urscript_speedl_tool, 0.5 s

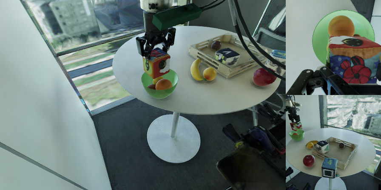R 29 275 451, -1 100 1, -86 0 -51, 70. Camera 444, -6 71 70, 100 8 0

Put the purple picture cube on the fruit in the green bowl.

speedl(in_tool([0.000, 0.000, 0.001, 0.00, 0.00, 0.00]), a=5)
rq_move(154)
